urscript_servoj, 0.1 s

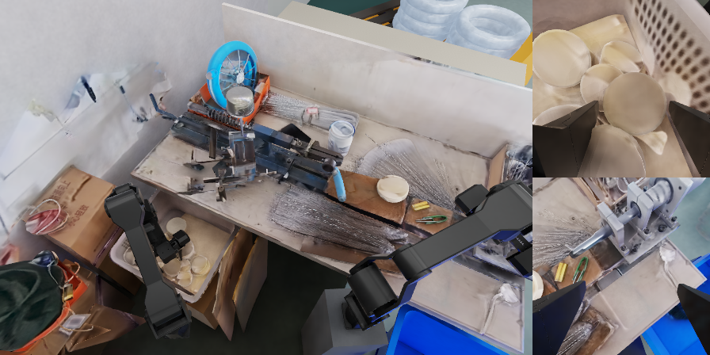R joints -69 71 81 -69 0 -1, 105 -498 253, 19 -49 -85, -93 -37 1, 86. L joints 24 156 78 -39 2 166, 244 331 -230, -40 -22 -89, -60 80 7, 69. Camera -158 18 891, 56 -3 -83, -5 -100 1
servoj([-1.1997, 1.2322, 1.4219, -1.2047, -0.0037, -0.0145]) # right
rq_move(1) # right
servoj([0.4175, 2.7230, 1.3673, -0.6865, 0.0363, 2.9026]) # left
rq_move(51) # left

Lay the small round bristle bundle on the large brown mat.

rq_move(0) # right
servoj([0.4159, 2.7426, 1.3613, -0.6602, 0.0383, 2.9023]) # left
